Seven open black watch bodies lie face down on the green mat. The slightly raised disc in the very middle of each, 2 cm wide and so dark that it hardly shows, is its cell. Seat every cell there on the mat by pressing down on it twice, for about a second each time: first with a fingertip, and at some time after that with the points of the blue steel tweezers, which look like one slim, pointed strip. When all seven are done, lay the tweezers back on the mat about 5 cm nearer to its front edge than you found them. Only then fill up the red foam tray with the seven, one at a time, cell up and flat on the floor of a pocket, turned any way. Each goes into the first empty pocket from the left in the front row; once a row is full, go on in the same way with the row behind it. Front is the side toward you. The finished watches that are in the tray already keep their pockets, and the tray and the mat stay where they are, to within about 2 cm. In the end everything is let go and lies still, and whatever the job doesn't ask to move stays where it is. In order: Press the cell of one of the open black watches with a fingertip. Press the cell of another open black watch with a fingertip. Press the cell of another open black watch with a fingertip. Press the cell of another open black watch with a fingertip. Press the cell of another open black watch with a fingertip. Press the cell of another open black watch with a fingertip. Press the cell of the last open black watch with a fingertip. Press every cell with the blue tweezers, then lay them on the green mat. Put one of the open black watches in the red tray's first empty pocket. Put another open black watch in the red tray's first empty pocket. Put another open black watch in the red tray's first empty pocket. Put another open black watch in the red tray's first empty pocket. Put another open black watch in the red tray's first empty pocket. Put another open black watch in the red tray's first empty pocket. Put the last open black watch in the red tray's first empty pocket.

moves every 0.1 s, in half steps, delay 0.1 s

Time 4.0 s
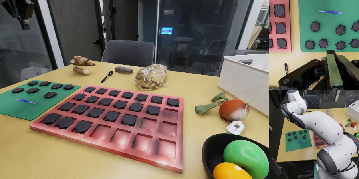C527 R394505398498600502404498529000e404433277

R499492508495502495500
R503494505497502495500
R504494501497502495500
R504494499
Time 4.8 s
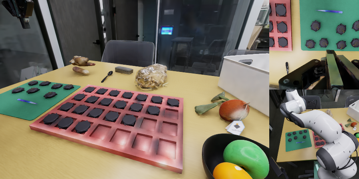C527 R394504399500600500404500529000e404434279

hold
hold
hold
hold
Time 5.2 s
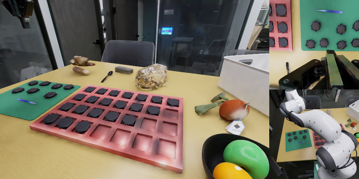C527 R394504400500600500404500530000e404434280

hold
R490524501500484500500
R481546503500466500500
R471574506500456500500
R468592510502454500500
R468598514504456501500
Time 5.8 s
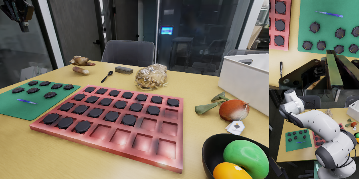C527 R391509400500600498401501517000e404434282

R468600514504456501500
R470598514506456501500
R470594512506458501500
R470594512506458501500
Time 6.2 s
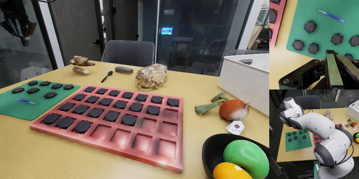C527 R385523401500600497400500497000e404436286

R470594512506458501500
R470592512506458501500
R470594512506458503500
R468594514506458503500
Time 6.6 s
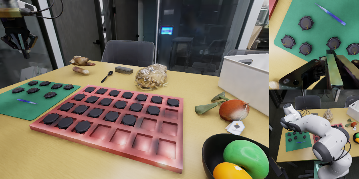C527 R380536403501600497403500477000e405438291

R470592512506458503500
R468592514506458503500
R468594514506458503500
R468592514506460503500
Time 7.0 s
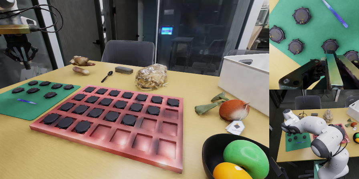C527 R375549404501600497409499459000e405441298

R466592513506458503500
R468588512506460503500
R470578510506464503500
R477564509506470503500
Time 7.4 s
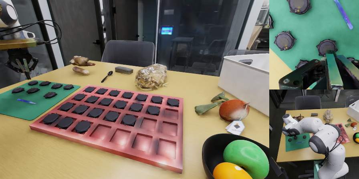C527 R370562405501600497418499443000e406445305

R487552508506478503500
R493542507508486503500
R499530508508492503500
R501520506506494503500
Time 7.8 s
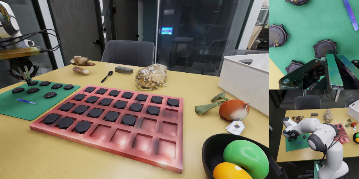C527 R368570406501600497424499435000e406449309

R503510505506496503500
R503504505506496503500
R503502505506496501500
R503502505506496501500
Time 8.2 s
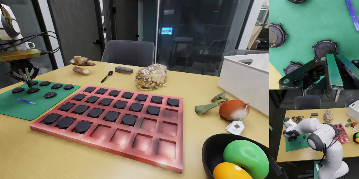C527 R367572406501600497424498435000e406449310

R503502505506496501500
R504508503506496501500
R506516499
R505518495
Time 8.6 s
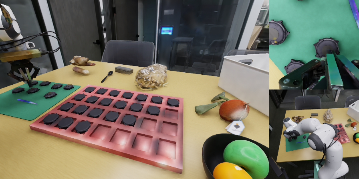C527 R367572407500600499425499434000e406450310

R505520495
R503522496
R502522498
R502516498
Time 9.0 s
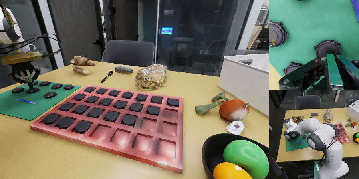C527 R368575407500600499426500433000e406450311

R502512498
R502512498
R502512498
R502512498
R502512498
R502512498
R502512498
R502512498
R502512498
R502512498
R502512498
R502512498
R502512498
R502486498
R502462498
R482460499500486500500
R464460499500468500500
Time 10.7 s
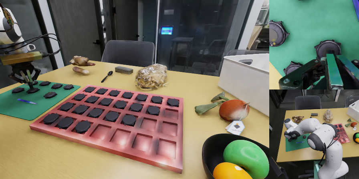C527 R368574407500600500426500433000e406450311

R436468497498456500500
R418478496496452499500
R434486496494462499500
R439498499494466499500
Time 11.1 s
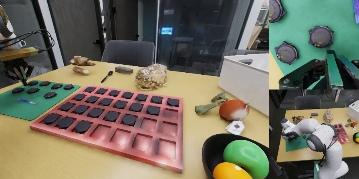C527 R359570407499600502441501419000e404449310

R449508503494468497500
R455512506494470497500
R457512504494474499500
R469506504494482499500
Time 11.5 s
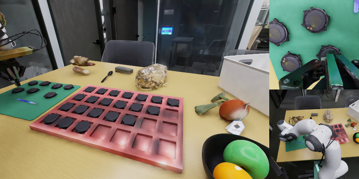C527 R351571407500600502455502411000e402451312

R483510504494490499500
R495512503494496497500
R500510502
R500506500
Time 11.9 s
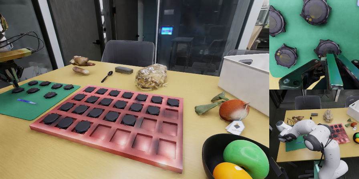C527 R348573408499600502460501408000e401453314

hold
hold
R500496500
R500500500
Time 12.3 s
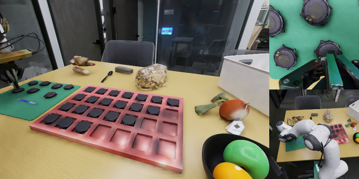C527 R348574408499600501461501408000e401454315

R500506500
R498512500
R500518498
R500518500
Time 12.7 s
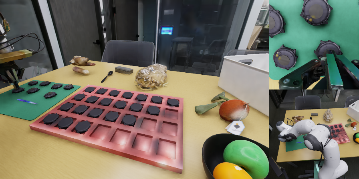C527 R348574408500600500461500408000e401454316

R500512500
R500512500
R500512500
R500512500
R500512500
R500512500
R500512500
R500512500
R500512500
R500512500
R500512500
R500512500
R500512500
R500512500
R500486500
R500462500
R505458521500500500500
R511460538498498500500
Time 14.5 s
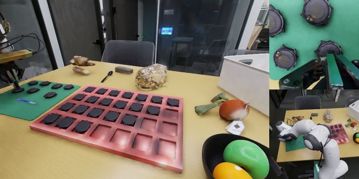C527 R348574409500600500461500408000e401455316

R517468561498496502500
R521480578498494502500
R518494573
R518508573
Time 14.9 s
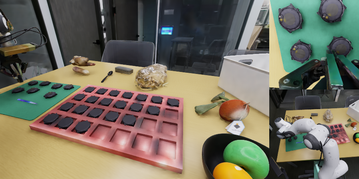C527 R350569416501600501463501407000e401457318

R512516568498496502500
R511516562
R508514556
R504508543498496500500
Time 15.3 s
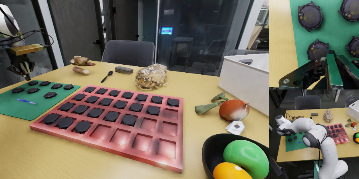C527 R353571426500600500464500407000e402463324

R502510529
R500512516
R501510508
R501504504
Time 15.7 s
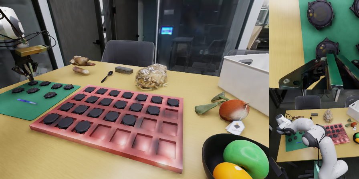C527 R353573429500600500465500406000e401468327

R501498504
R503494505
R503494505
R504500503
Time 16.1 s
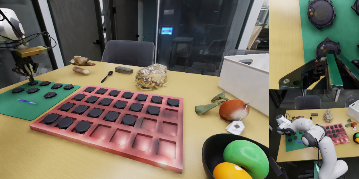C527 R353574430500600500465500406000e401468327

R502506500
R500514498
R500518498
R498518500
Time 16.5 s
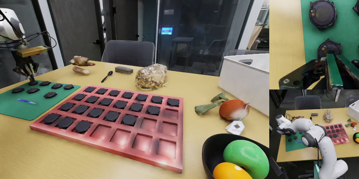C527 R354574430500600499465500406000e400469327

R498514502
R498512502
R498512502
R498512502
R498512502
R498512502
R498512502
R498512502
R498512502
R498512502
R498512502
R498512502
R498512502
R498512502
R498486502
R498462502
R516460498
R535460493
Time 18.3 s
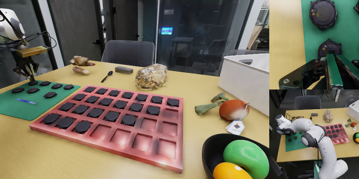C527 R353574431501600500465500406000e400469327

R563468483
R582474476
R573480470
R566488465
